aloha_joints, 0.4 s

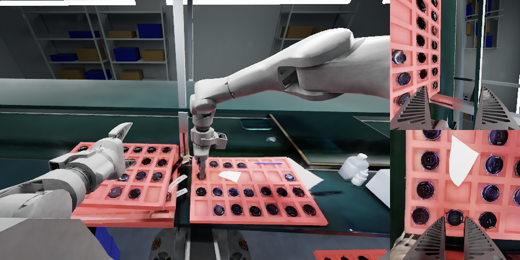R joints 13 -5 -122 -75 -125 50 -44, 262 -2 44, 0 0 -100, -100 -5 0, 43. L joints 129 -18 -10 -166 -96 20 53, 180 244 275, 93 -2 -37, 37 1 93, 119. Base. Camera -236 26 602, 84 0 -55, 0 -100 0
[2.245, -0.307, -0.169, -2.905, -1.681, 0.340, 0.931, 0.99, 0.225, -0.095, -2.123, -1.301, -2.181, 0.877, -0.768, 0.36, 0.000, 0.000, 0.000]

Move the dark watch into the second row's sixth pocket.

[2.245, -0.307, -0.169, -2.905, -1.681, 0.340, 0.931, 0.99, 0.218, -0.094, -2.124, -1.298, -2.181, 0.874, -0.767, 0.37, 0.000, 0.000, 0.000]
